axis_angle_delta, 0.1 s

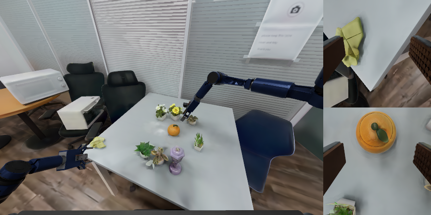R 623 -154 180, 15 36 -92, 93 -36 1, 66. L 401 422 71, 64 -8 -76, -76 -12 -63, 66. Base. Camera 14 -1 668, 83 0 -55, 0 -100 0

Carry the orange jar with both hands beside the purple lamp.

right position: 0.0 0.0 0.0; rotation: 0.22 -0.77 -0.60 0.1; gripper: 6.7
left position: 3.7 -4.3 0.6; rotation: -0.96 0.21 0.21 5.7; gripper: 6.6
base: 0.0 0.0 0.0
